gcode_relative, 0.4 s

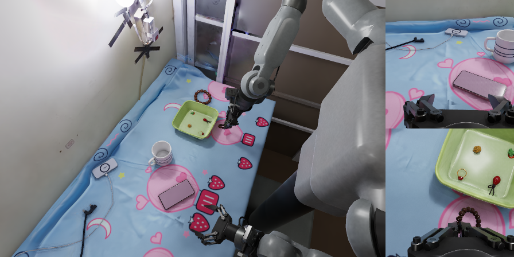R 335 -199 89, 21 7 -97, 31 -95 0, 6. L 302 211 129, 82 -12 -57, -15 -99 0, 89. Camera 266 370 979, 19 -49 -85, -93 -37 1

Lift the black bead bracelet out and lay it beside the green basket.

T1 G91 G1 X-3.7 Y0.5 Z-58.2 A0.0 B0.0 C0.0 S0.0
